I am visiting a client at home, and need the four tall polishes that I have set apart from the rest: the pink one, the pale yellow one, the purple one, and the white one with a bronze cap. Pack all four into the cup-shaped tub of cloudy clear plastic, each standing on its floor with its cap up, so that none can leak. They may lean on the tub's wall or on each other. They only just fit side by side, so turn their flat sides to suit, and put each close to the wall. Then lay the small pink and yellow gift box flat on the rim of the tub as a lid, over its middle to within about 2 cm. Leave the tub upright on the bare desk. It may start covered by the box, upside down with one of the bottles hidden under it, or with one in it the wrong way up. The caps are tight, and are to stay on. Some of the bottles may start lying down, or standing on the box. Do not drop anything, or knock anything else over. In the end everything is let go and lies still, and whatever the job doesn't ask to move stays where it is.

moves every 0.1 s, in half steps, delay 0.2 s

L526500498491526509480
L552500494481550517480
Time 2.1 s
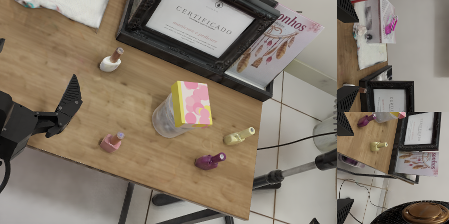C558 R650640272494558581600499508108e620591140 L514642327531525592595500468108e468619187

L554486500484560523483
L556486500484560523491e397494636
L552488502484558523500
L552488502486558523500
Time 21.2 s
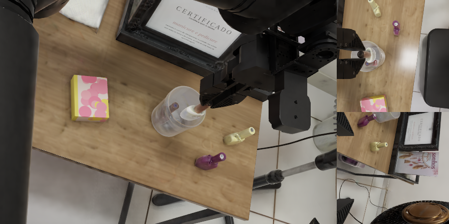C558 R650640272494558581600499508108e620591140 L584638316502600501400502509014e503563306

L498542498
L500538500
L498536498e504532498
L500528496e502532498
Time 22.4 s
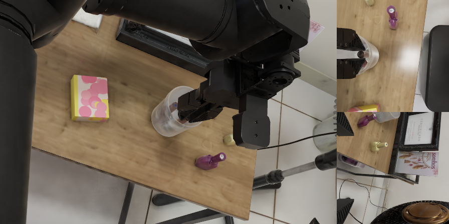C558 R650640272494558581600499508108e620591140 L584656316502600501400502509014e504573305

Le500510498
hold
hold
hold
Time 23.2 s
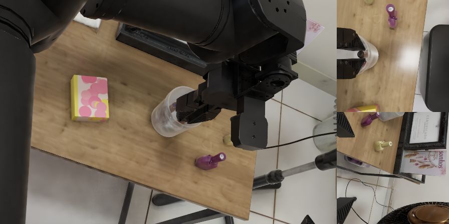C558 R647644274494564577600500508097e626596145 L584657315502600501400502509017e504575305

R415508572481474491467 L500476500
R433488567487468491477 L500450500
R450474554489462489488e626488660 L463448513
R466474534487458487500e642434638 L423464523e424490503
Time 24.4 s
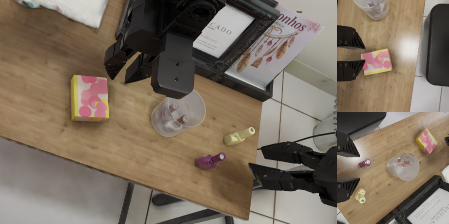C558 R613642293470591530565497576041e681590221 L544645326500600500400500509020e471569301

R478484508495444482500e509416545 L478496506
R486490507497442482500 L492498503
R490498503499438482500
R494506500501438484500
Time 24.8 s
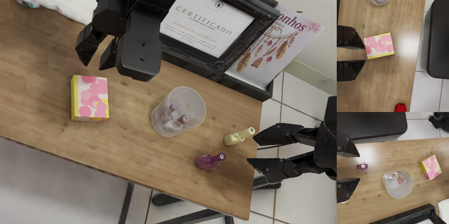C558 R609638296470594514532496595041e682577232 L534644328500600500400500509020e464568298

R498516500503436486500
R500522500505434486500
R502526498505434486500
R500526500505432488500 Le504486502
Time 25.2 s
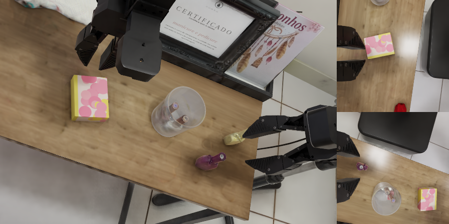C558 R606639296476597504485493599041e682570235 L534644328500600500400500509020e464568298

R498524500505432490500 Le504486502
R498524502505434490500e488522523
R498524502507434487500e484524529
R494524502505432490500
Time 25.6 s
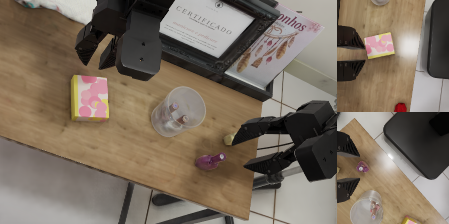C558 R606643296485599498439492579041e681571237 L534643328500600501400500509020e464567298

R494522502505430490500
R496522504507432487500
R496522504507436489500
R496520504505440490500
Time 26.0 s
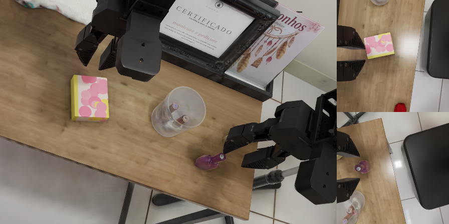C558 R605648296494600498408496539041e678574244 L534644328500600500400500509020e464567298

R498510504504466494500
R498502502502490498500
hold
hold
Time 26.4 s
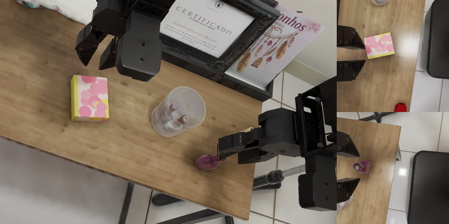C558 R605651296500600500400500508041e674575251 L534643328500600500400500509020e464566298

hold
R502522500500502500489
R504542498500502500489
R503546492498502500492
R501536492
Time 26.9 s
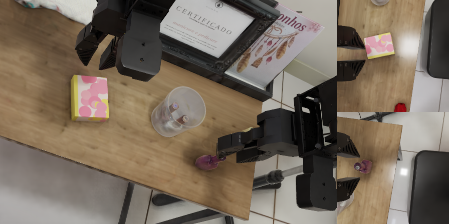C558 R605653297500600501400500508036e674576251 L534643328500600500400500509020e464566298

R500518496498500500469
R500508498498500500469
R498502500500500500478
R500502498500500500485
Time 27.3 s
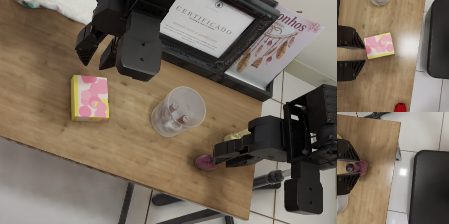C558 R605659296500600500400500509019e673578250 L534643328500600500400500509020e464566298

R500502498500500500485
R500502498498500500485
R493460509
R483418519500498500490
R471384544506496500490
R467378550506496500490
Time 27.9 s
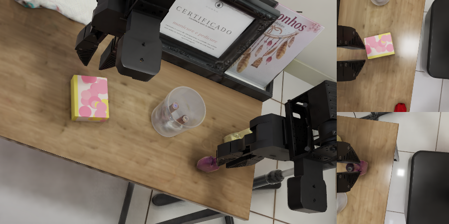C558 R605655296500600498400500509016e673576252 L534643328500600500400500509020e464566298

R462384559506496500490
R460392563506496500490
R446432580506496500490e440446564
R433468597506496500490e421454572
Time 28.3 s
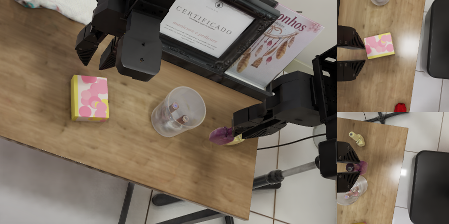C558 R599633305501600500400501506016e667569260 L534643328500600500400500509020e464566298

R446514580504496498490
R456540561
R480534529
R492512507e487492509
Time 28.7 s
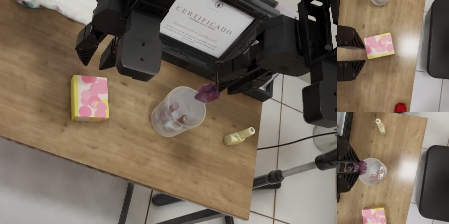C558 R587629321501600504400501503016e655563271 L534643328500600500400500509020e464566298

Re498486502
R502496502
hold
hold
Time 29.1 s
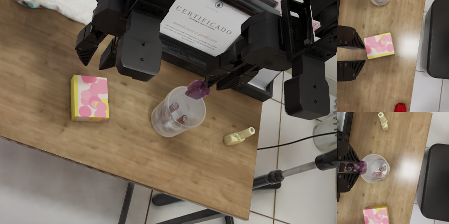C558 R586632323501600503400501503016e651563274 L534643328500600500400500509020e464566298

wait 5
R502526498
R504550496500504502490
R505572492
R506574494
R504558496
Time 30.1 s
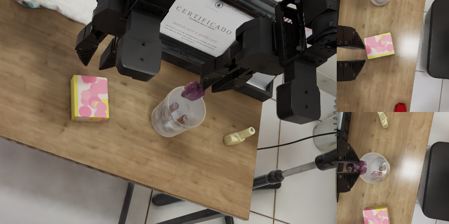C558 R585638323500600504400500504016e652565273 L534643328500600500400500509020e464566298

R502546498
R500540498e494508502
R500538496
R502530500
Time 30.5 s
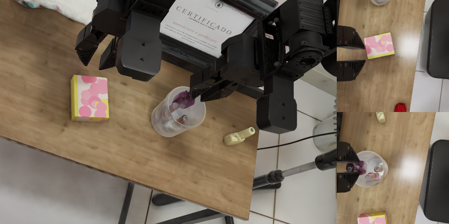C558 R586648323500600504400499505016e652570273 L534643328500600500400500509020e464566298

R500524502
R502522500
R502518498
R500516498
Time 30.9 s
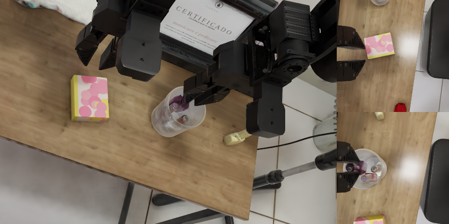C558 R586653323500600504400500505016e651571273 L534643328500600500400500509020e464566298

R500516500
R500516500
R502516498
R500512498
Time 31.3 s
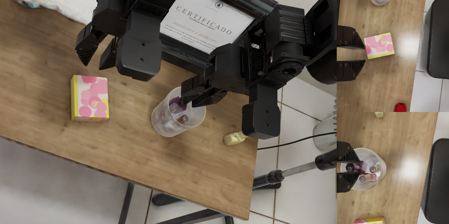C558 R586656323500600503400500505016e650572273 L534643328500600500400500509020e464566298

R500508498
hold
hold
hold
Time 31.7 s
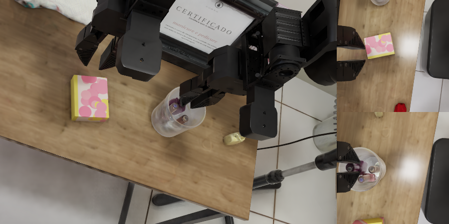C558 R586657323500600503400500505016e650573273 L534643328500600500400500509020e464566298

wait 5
R500500500500500500514
R500500500500500500506
hold
R500502500
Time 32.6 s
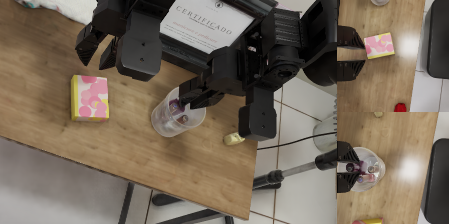C558 R586657323500600503400500505019e650573273 L534643328500600500400500509020e464566298

R500476500
R502450500
R542454495500486500518
R585474488500472500518
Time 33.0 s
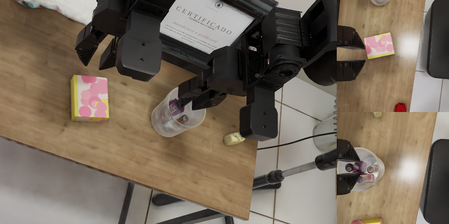C558 R586655322500600502400500505022e651572273 L534643328500600500400500509020e464566298

R619494482500466498514
R627498477498462498506
R625500475498462498500e536510471
R619498480498464500500e530516474
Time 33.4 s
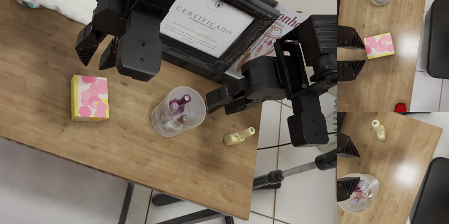C558 R602651318500600502401500483038e657569269 L534643328500600500400500509020e464566298

R581500482498474502500
R553498490498484500500
R522498494498494502500
R508498499
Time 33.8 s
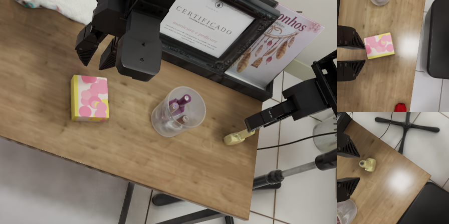C558 R623651314501600500408501461039e662570265 L534643328500600500400500509020e464566298

hold
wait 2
R502520498500504500491
R502542496500508500491
R502544494500508500492
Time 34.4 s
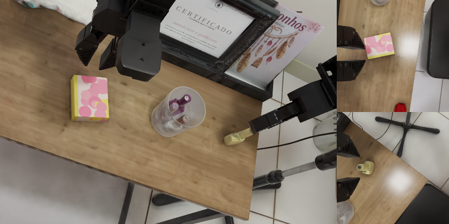C558 R624652314500600500408500460038e662571264 L534643328500600500400500509020e464566298

R500532496500506500500
R500516498500504500468e504496498
R500506498500502500469e504490500
R506498502502500498478
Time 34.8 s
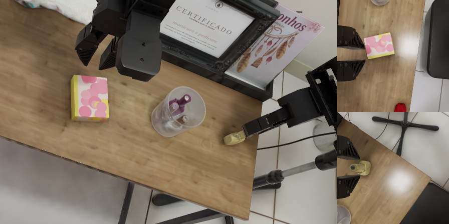C558 R624659313500600500407500464027e663575263 L534643328500600500400500509020e464566298

R504500502502500500486
R502500502500500500486
R500500502500500500486
R484456503500506500490
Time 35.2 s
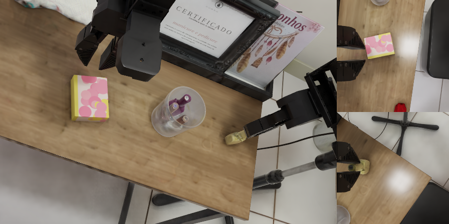C558 R625659313500600500406500465015e664574263 L534643328500600500400500509020e464566298

R470414506500512500490
R461386513502518498490
R455382513502520496490
R443390514502520498490
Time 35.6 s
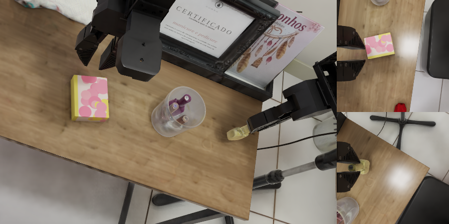C558 R620648313499600499404499471015e664567264 L534643328500600500400500509020e464566298

R431400517504522498490
R407442517502522498490
R385474518502520500490
R399520511500518500490
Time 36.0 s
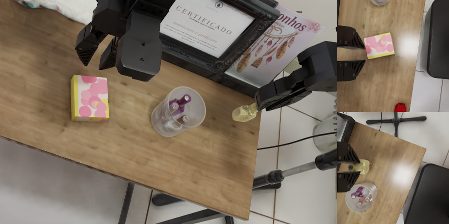C558 R607628316500600500401500488015e661554266 L534643328500600500400500509020e464566298

R422546509500516500490
R460538503500508498490
R486516497
hold
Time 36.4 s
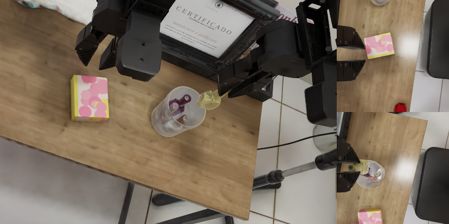C558 R589631319500600500400500501015e654553271 L534643328500600500400500509020e464566298

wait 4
R498522500498504502490
R498546498496510504490
R500566496496508502490
R504566496
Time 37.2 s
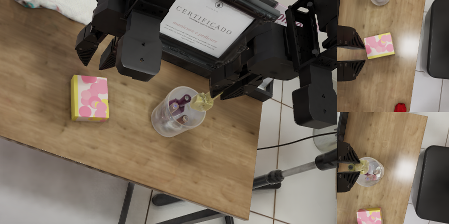C558 R588635319500600500400500502015e653555272 L534643328500600500400500509020e464566298

R502550496
R500542496
R498536498
R500534496
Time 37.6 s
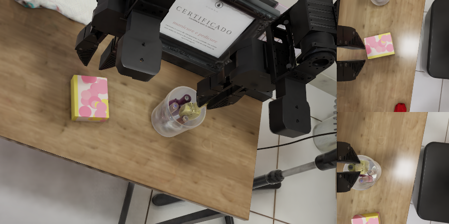C558 R588646319499600499400499505015e653561273 L534643328500600500400500509020e464566298

R500526498e500524500
R500522498e500522498
R498516498
R498514500
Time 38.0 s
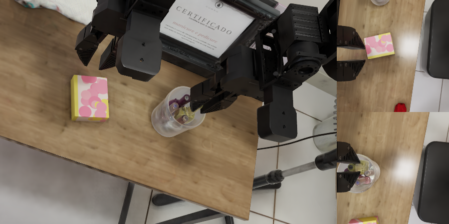C558 R588652319499600499400499505015e652564273 L534643328500600500400500509020e464566298

R498512500
R498512498
R500512498
R500512498
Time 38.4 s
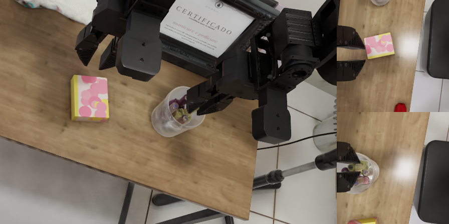C558 R588654319499600499400499505015e652566273 L534643328500600500400500509020e464566298

R500508498
hold
hold
hold
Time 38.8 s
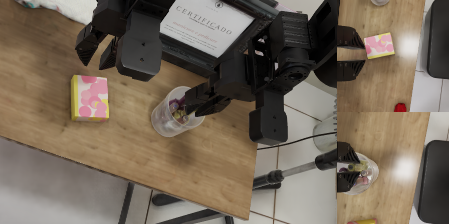C558 R588656319499600499400499505015e652567273 L534643328500600500400500509020e464566298

R500500500500500500514 L513542491498490500540
R500500500500500500506 L525584484498480500540
L526604472496478502540
L524596472498478502540
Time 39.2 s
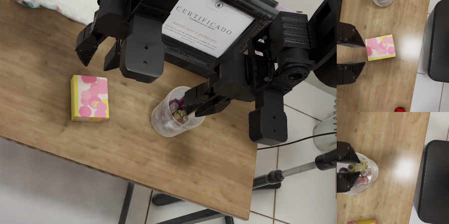C558 R588656318499600499400499505018e652567273 L536648328501600501400501503037e465568299

R500476500 L517568479498486500530
R500454500 L509544481498492500519e506534498
R527452482502510500500 L504520494500496500508e502522498
R553464462502522500500 L504508494
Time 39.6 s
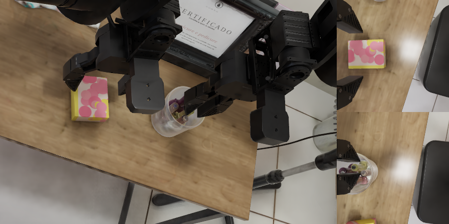C558 R588654318499600498400499505021e653566272 L541664324500600500400500491082e467575299

R580478440500532500500
R587484430500536500500
R595488423500538500500e592512389
R593488423500536500500e582514382
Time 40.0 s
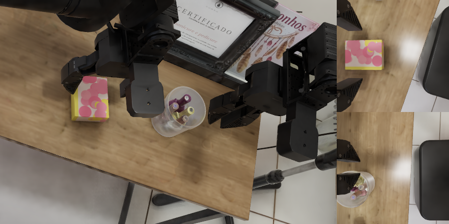C558 R599647310499600499402499522021e666563261 L541665323500600500401500490087e467577299

R591490423500538500500
R591490425500538500500
R587490430502536500500
R584490434502534498500
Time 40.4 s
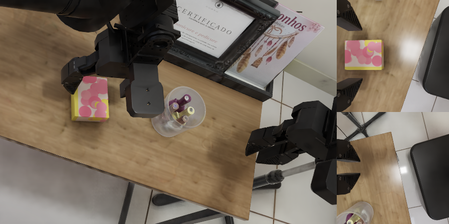C558 R617645295499600499412500547021e681564239 L541665323500600500401500490087e467578299

R559492450500524498500
R538494467500516500500
R517496487500508500500
R506498496
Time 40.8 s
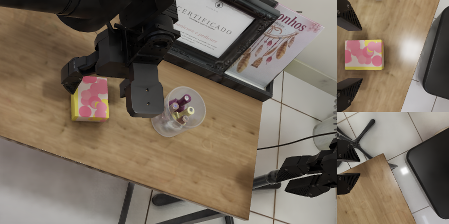C558 R631644284500600500423500563021e687564219 L541665323500600500401500490087e467578299

hold
hold
hold
hold
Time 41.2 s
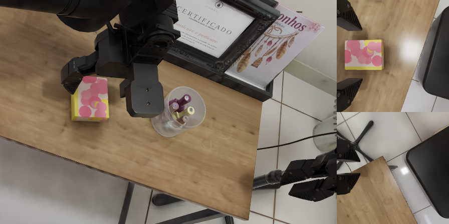C558 R633644283500600500424500565021e687564216 L541665323500600500401500490087e468578299

L500528500
L498558502
L494564496
L494550498
L498526498498500502460
L498510498498500502460
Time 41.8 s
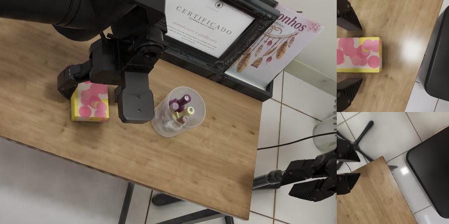C558 R633644283500600500424500565021e687564216 L541675324501600500401501490087e469581299

L500502498500500500463
L498502498500498500481
L498504498500498500485
L498504498500500500485
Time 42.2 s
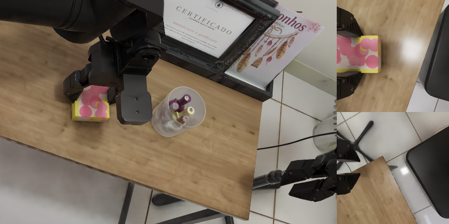C558 R633644283500600500424500565021e687564216 L541676324500600500401500490060e470582299

L498504498500500500485
L508462497
L516418497
L534382502
L540374503e507468510
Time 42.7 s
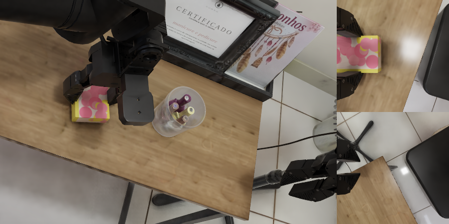C558 R633644283500600500424500565021e687564216 L541673323499600499401499489060e470581299

L562398498e531478516
L582422496502498498490
L606458491500496500490
L620482494500494500490
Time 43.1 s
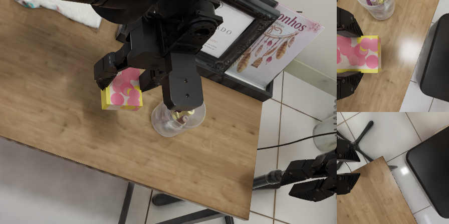C558 R633644283500600500424500565021e687564216 L551652322499600500401499489060e474575302

L622496489500494500490
L616498490500494500490
L586500492
L556500496500496500490
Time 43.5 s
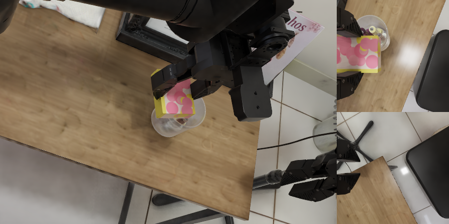C558 R633644283500600500424500565021e687564216 L575648321500600500401500485060e493574305

L522500500
L506498500
hold
hold
